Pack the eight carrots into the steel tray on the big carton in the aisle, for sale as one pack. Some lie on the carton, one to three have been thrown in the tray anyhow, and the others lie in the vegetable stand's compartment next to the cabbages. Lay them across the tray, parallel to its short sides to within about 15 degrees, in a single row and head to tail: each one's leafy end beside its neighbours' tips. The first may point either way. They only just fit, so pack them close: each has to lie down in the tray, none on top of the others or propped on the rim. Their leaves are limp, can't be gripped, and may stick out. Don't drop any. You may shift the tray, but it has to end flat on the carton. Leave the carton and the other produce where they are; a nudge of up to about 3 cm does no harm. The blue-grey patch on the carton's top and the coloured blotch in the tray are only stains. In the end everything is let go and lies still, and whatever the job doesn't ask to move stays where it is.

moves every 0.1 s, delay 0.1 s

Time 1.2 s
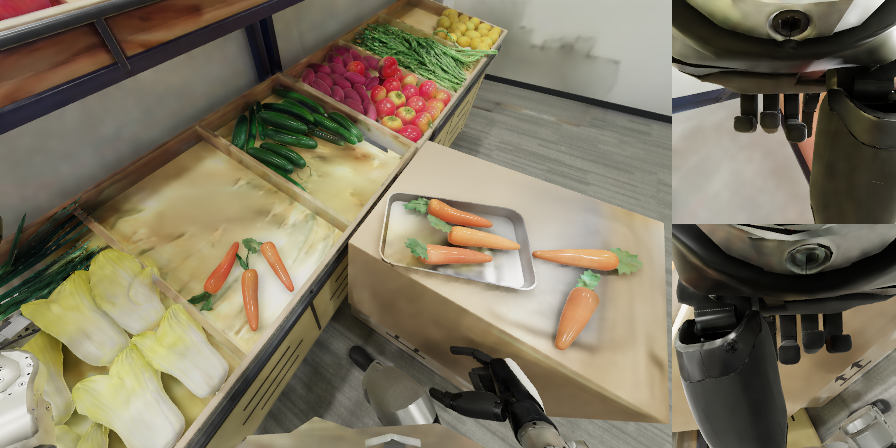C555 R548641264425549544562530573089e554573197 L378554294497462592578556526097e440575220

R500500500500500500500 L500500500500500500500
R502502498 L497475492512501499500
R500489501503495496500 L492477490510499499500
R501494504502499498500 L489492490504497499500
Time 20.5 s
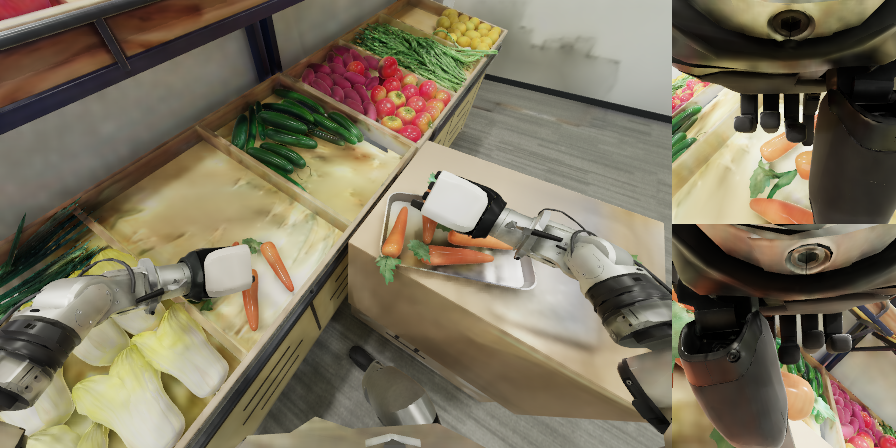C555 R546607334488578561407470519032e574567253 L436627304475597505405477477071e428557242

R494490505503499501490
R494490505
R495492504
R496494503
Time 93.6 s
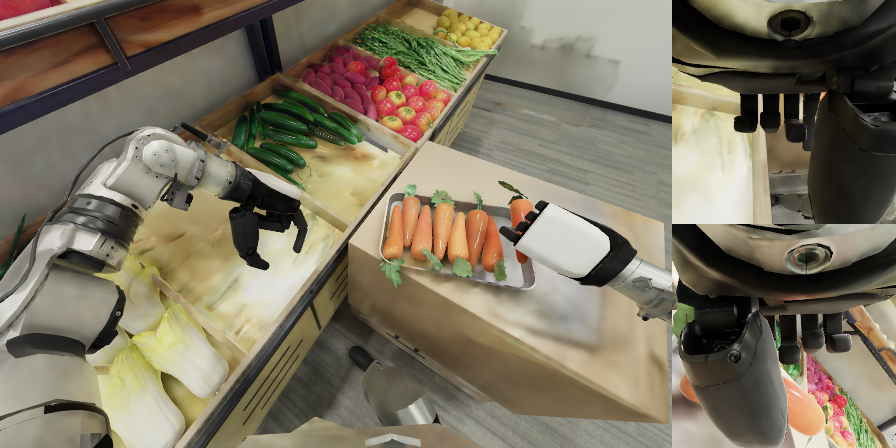C555 R583604315506573568407479531025e585550241 L473595303536564432426475437052e439552267

R503498501
R502498500
hold
hold
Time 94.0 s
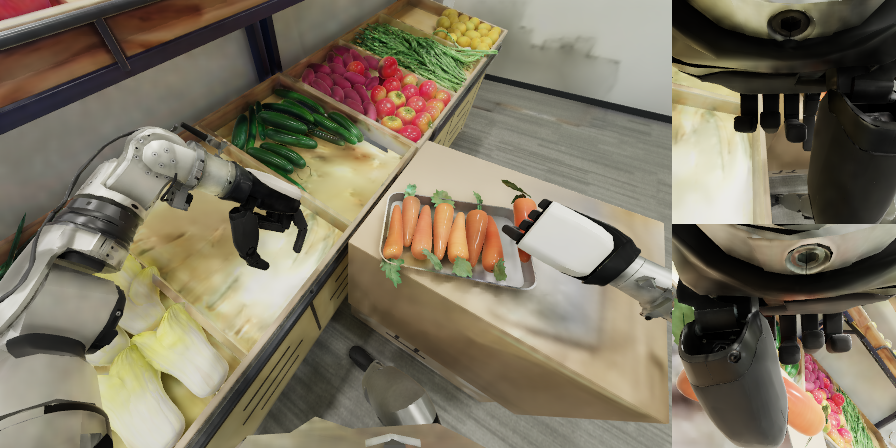C555 R584603316507573568407479532025e585550241 L473595303536564432426475437052e439552267

hold
hold
R501507500496498498490
R504515500492497495490
R506523499490496493490
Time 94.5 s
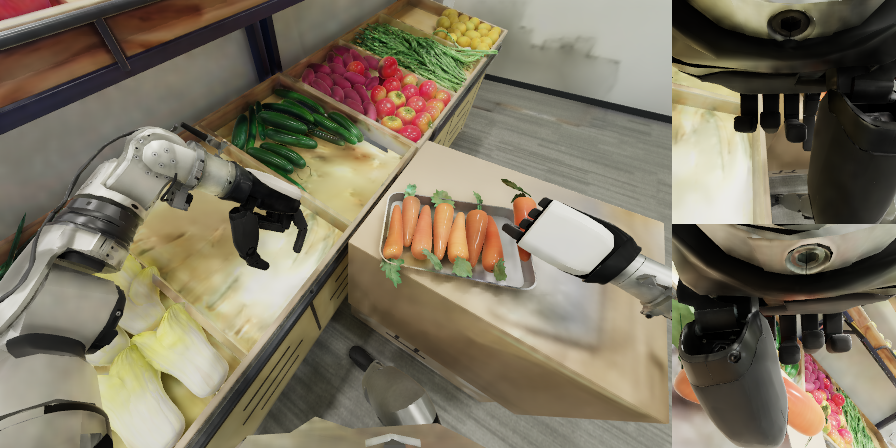C555 R584603316506574567407480531025e585550242 L473595303536564432426475437052e439552267

R505530495489496494490
R504527495492498496490
R503522496495499497490
R501515497498499498490
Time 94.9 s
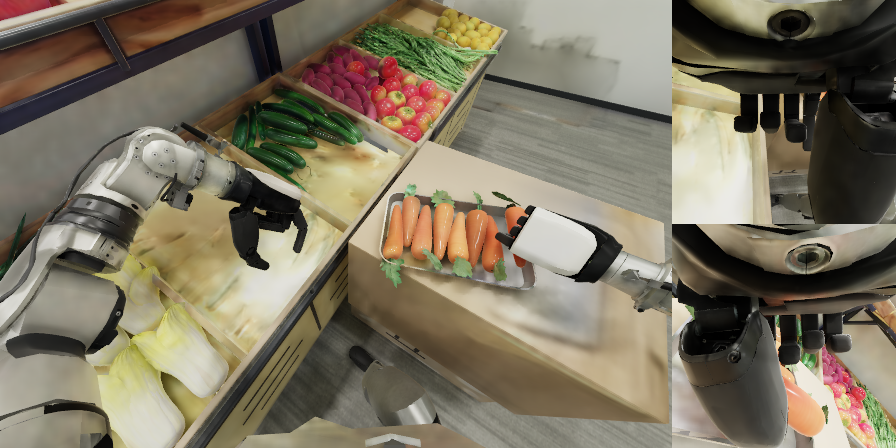C555 R585611316508579560405487529025e583553246 L473595303536564432426475437052e439552267

R499509499
R500505499
R499504498
R500504498499500499514
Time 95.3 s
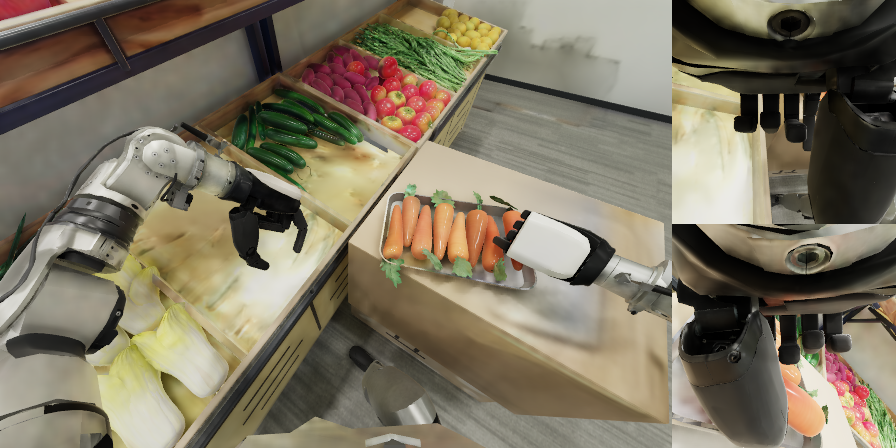C555 R585613316508579560405488529025e582555247 L473595303536564432426475437052e439552267

R501503498498500499514
R505500497498500499522
R508498496498500499516
R506492496499499499509
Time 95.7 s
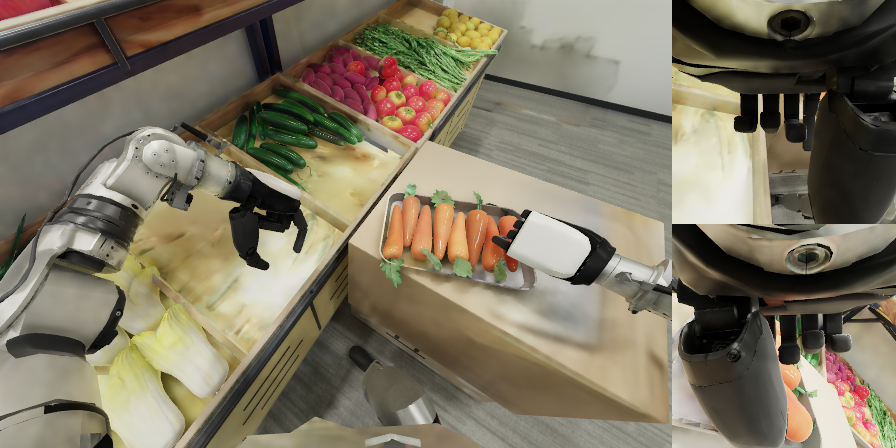C555 R586613316508580560405488529037e582555247 L473595303536564432426475437052e439552267

R504488497
R502484497498501500500
R501481499498503501500
R508481499497512505500
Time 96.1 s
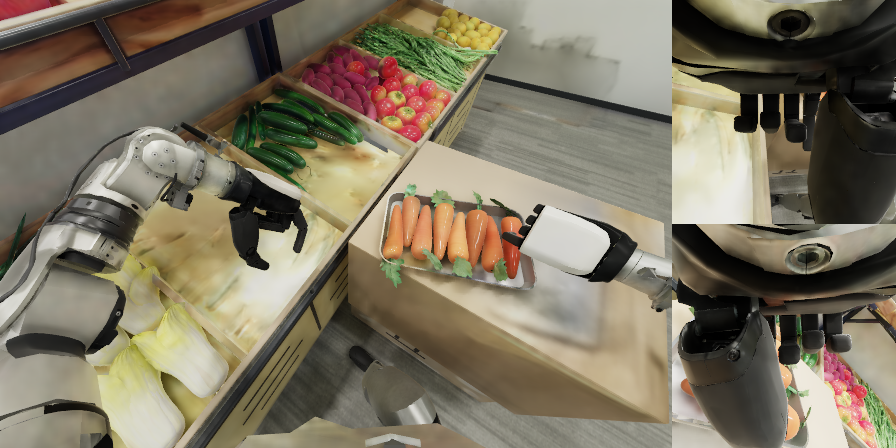C555 R588607315510580559405490530040e584550245 L473595303536564432426475437052e439552267

R516485498495520507500
R523491497493526509500
R524494497492528510500
R526498497492529510500
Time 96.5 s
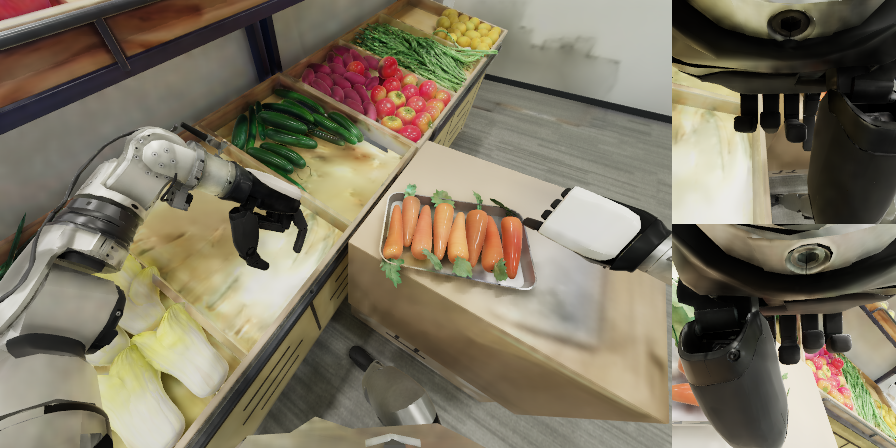C555 R595601314518584551416486552040e585543241 L473595303536564432426475437052e439552267

R527499496492529509500
R525501496493527508500
R524502496494524508500
R519503497495519506500
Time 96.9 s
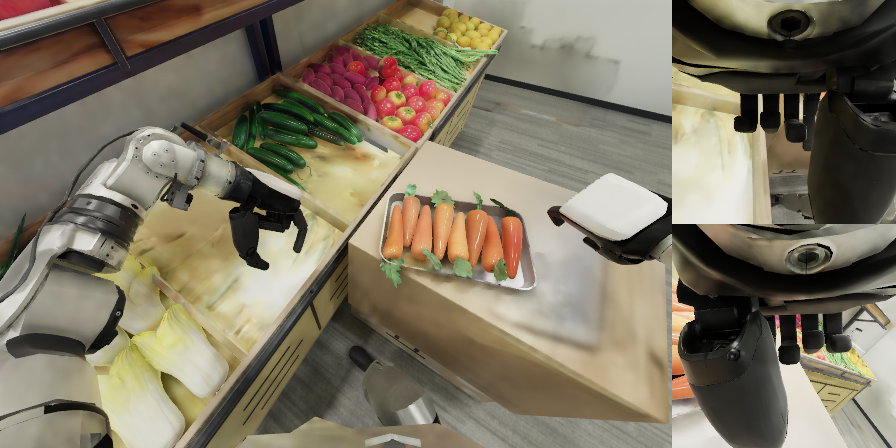C555 R604600313524590537439484578040e585540239 L473595303536564432426475437052e439552267

R516502497496514503500
R509501499498507501500
R505500500499503500500
R503499501
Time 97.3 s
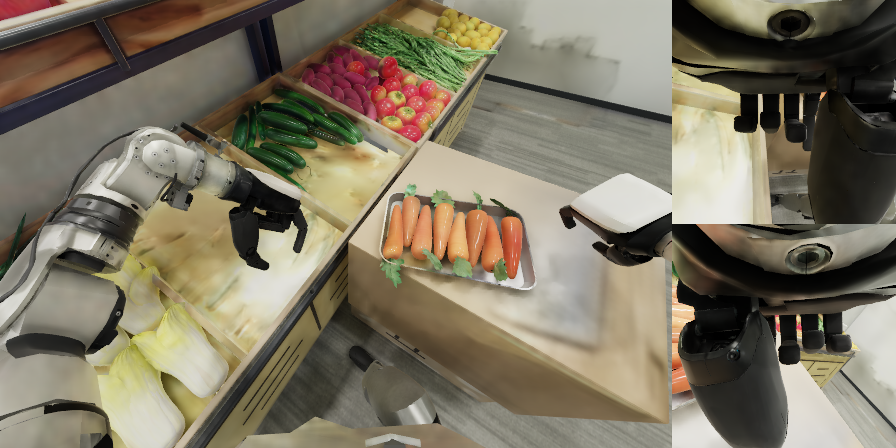C555 R608601312525592529451485586040e585540239 L473595303536564432426475437052e439552267

R503499501
R502499501
R502499501
hold
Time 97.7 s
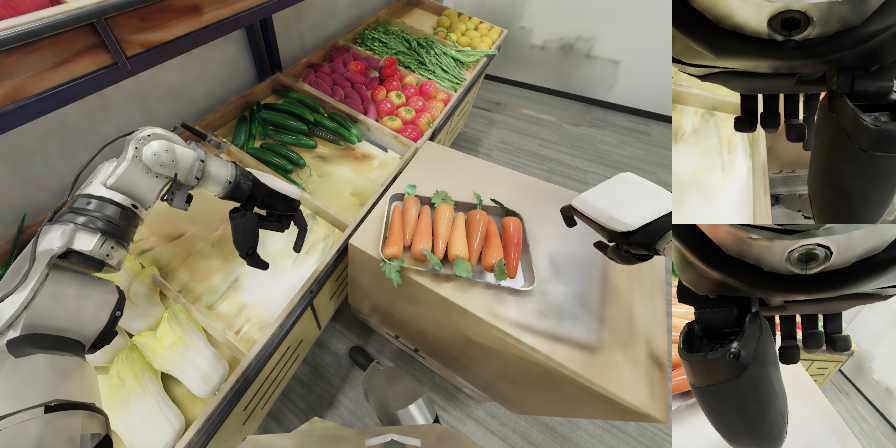C555 R608601313525592529452486587040e585540239 L473595303536564432426475437052e439552267

hold
hold
hold
hold
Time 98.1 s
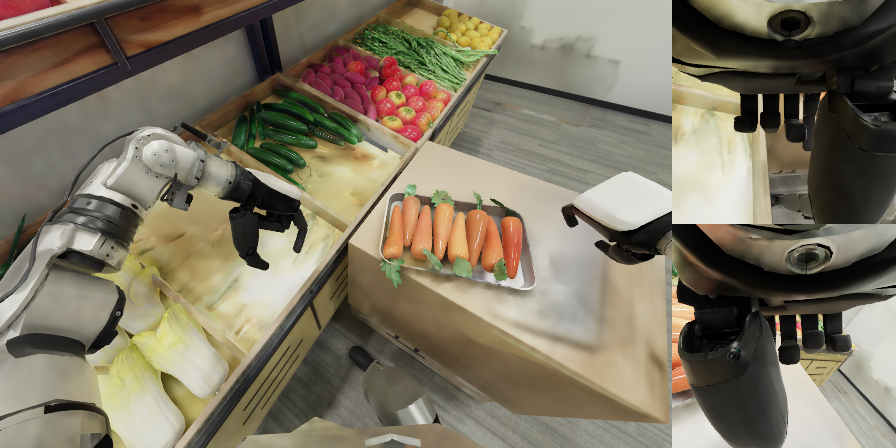C555 R608601313525592529452486587040e585540240 L473595303536564432426475437052e439552267

hold
hold
hold
hold
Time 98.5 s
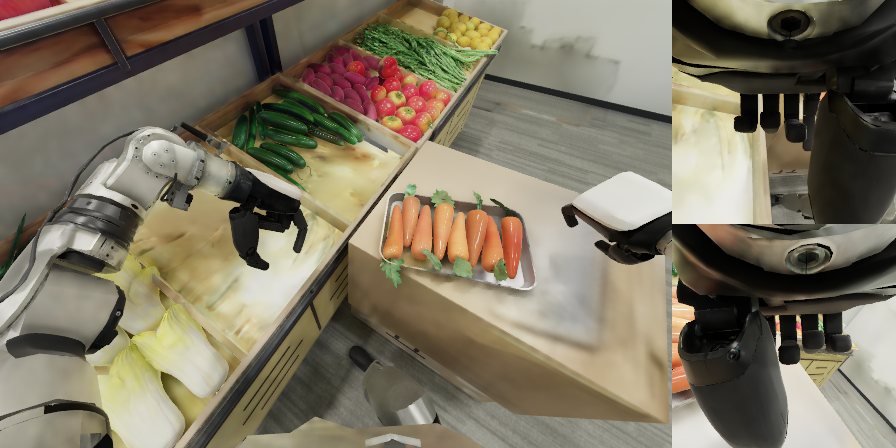C555 R608601313525592529452486587040e585540240 L473595303536564432426475437052e439552267

hold
hold
hold
hold
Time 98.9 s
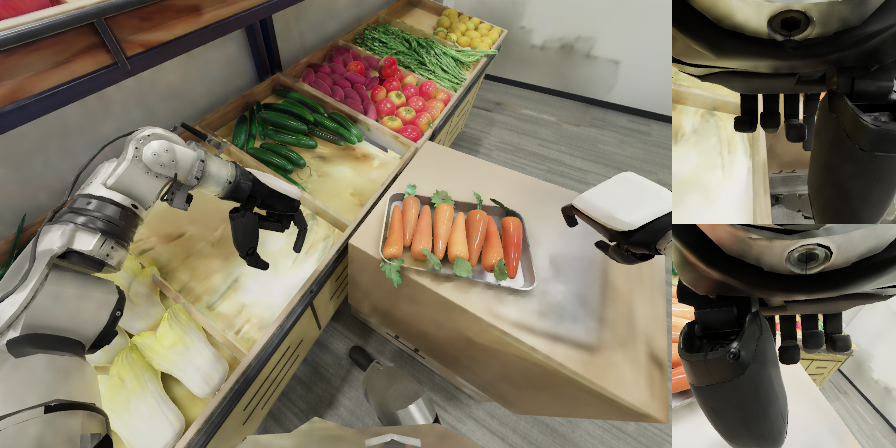C555 R608601313525592529452486587040e585540240 L473595303536564432426475437053e439552267

hold
hold
hold
hold
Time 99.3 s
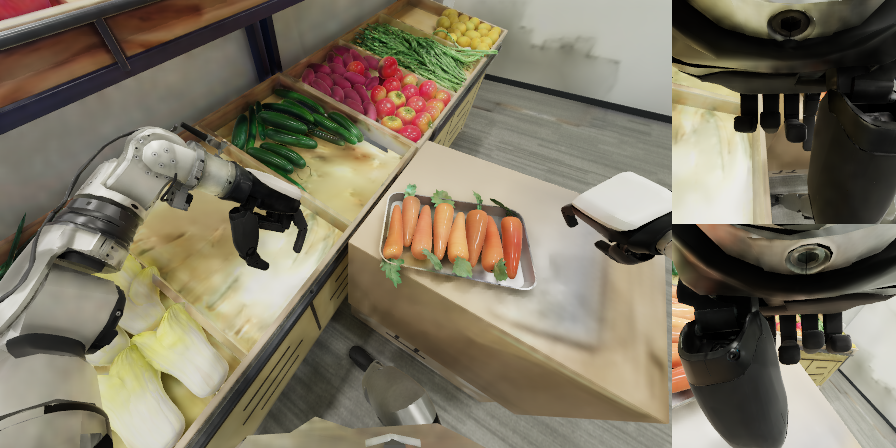C555 R608601313525592529452486587040e585540240 L473595303536564432426475437053e439552267

done
